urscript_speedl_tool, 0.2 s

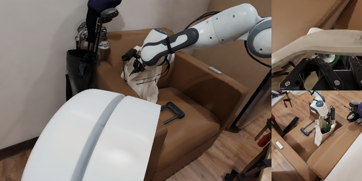R 11 527 776, -38 93 5, 29 7 96, 46. Camera 482, 6 60 80, 100 -9 0

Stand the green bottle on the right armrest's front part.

speedl(in_tool([-0.001, 0.000, 0.001, 0.00, 0.00, 0.00]), a=5)
rq_move(241)
